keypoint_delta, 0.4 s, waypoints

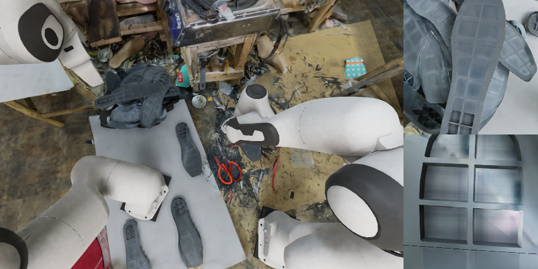R 182 778 308, 1 100 -3, 87 1 49, 68. L -358 477 380, 0 100 0, 56 0 -83, 77. Camera 922, 0 95 32, 100 0 0

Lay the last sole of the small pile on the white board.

R425501366504501511499500488 L500500500503500496497500504
